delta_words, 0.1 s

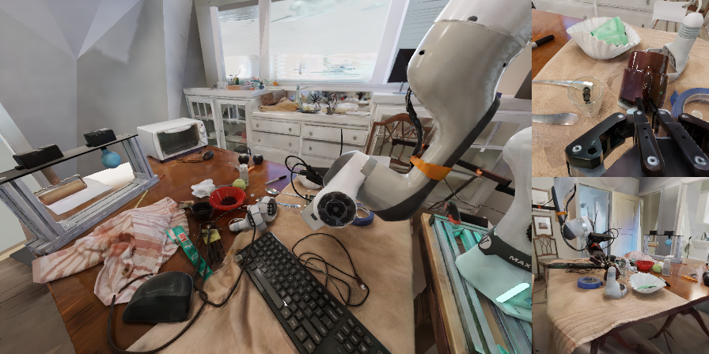R 225 418 535, 27 55 79, 95 -4 -30, 10. Camera 498, -1 51 86, 100 2 0

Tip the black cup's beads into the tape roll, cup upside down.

R right 2 down 24 near 17 tipnear 9 ccw 1 tipleft 3 close 10
